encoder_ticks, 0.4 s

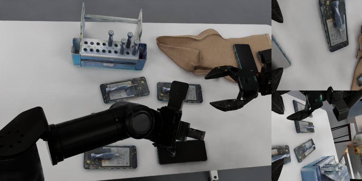R joints -40 -46 49 -70 -40 3 72, 469 -145 134, -1 92 -39, 98 -7 -21, 94. L joints -58 29 -85 -101 116 29 44, 367 -95 50, 19 -50 -85, -40 -83 40, 94. Camera 152 207 889, 38 -16 -91, -6 -99 15
1592,1522,2600,1253,1594,2083,2862,94,1388,2382,1079,904,3371,2378,2548,94

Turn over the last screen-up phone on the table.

1630,1520,2572,1248,1523,2072,2879,94,1335,2365,1037,883,3270,2507,2487,94
